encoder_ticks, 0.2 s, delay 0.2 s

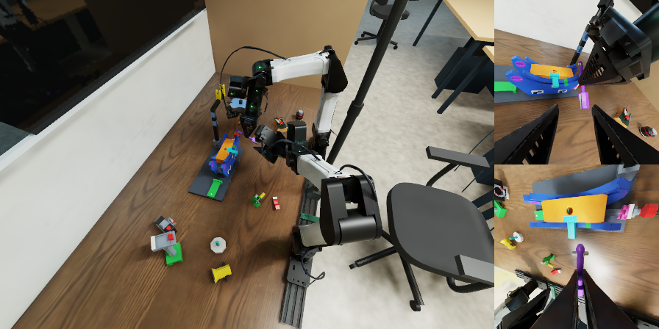R joints 18 95 85 -69 -18 19, 307 -91 179, 6 33 -94, 4 -94 -33, 7. L joints -65 75 41 4 -33 -43, 244 -48 191, 81 -42 -41, -26 -88 39, 46. Camera 117 508 782, 19 -59 -79, -95 -31 0
2258,3132,3017,1260,1848,2262,7,1308,2896,2509,2093,1670,1556,46

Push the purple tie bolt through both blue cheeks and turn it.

2261,3163,3046,1274,1824,2316,0,1311,2900,2499,2096,1681,1567,45
